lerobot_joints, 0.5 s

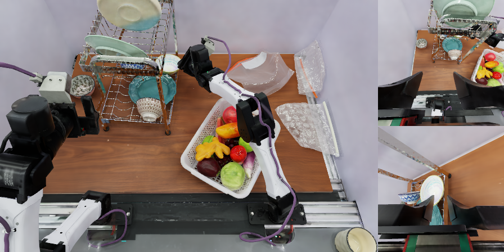R joints 29 142 120 -3 9 46, 606 25 119, 85 29 -43, -3 -79 -61, 37. L joints -10 46 88 -68 -8 -3, 185 295 388, 91 0 -42, -1 -100 -1, 86. Camera -171 13 954, 49 -1 -87, 0 -100 1
{"right_j1.pos": 28.6, "right_j2.pos": 142.2, "right_j3.pos": 119.5, "right_j4.pos": -3.1, "right_j5.pos": 8.6, "right_j6.pos": 46.2, "right_grip.pos": 44, "left_j1.pos": -9.6, "left_j2.pos": 46.0, "left_j3.pos": 88.5, "left_j4.pos": -67.6, "left_j5.pos": -8.3, "left_j6.pos": -3.4, "left_grip.pos": 100}

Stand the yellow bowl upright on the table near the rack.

{"right_j1.pos": 28.6, "right_j2.pos": 150.0, "right_j3.pos": 128.9, "right_j4.pos": -4.8, "right_j5.pos": 8.6, "right_j6.pos": 46.1, "right_grip.pos": 42, "left_j1.pos": -9.6, "left_j2.pos": 46.0, "left_j3.pos": 88.5, "left_j4.pos": -67.6, "left_j5.pos": -8.3, "left_j6.pos": -3.4, "left_grip.pos": 100}
